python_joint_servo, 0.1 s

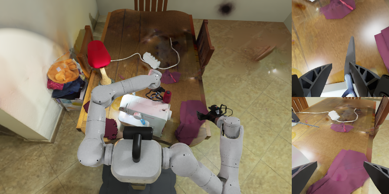R joints 42 39 -26 -119 42 50 47, 357 -413 267, 73 31 -61, 38 -92 -2, 89. L joints -7 -85 7 -69 -155 44 62, 525 -96 225, 32 -14 -94, -40 -92 1, 45. Camera -182 -26 1272, 53 0 -85, 5 -100 3
right.servo_j([0.737, 0.681, -0.461, -2.078, 0.740, 0.879, 0.812])
right.gripper.move(0.089)
left.servo_j([-0.127, -1.492, 0.128, -1.197, -2.713, 0.768, 1.088])
left.gripper.move(0.045)

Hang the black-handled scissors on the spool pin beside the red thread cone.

left.gripper.move(0.046)
